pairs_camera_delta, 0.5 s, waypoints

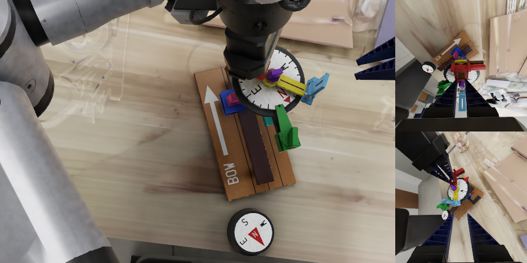R 237 -93 687, -82 20 53, 30 -65 70, 35. L 90 -98 693, 10 29 95, 37 -90 23, 20. Camera 847, 12 -16 -98

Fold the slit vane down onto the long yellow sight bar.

R: position x=+0 y=+0 z=+0 rotation rx=+0.0 ry=+0.0 rz=+0.1 grip=+1 | L: position x=+7 y=-8 z=-43 rotation rx=+0.1 ry=+0.1 rz=-0.1 grip=-1
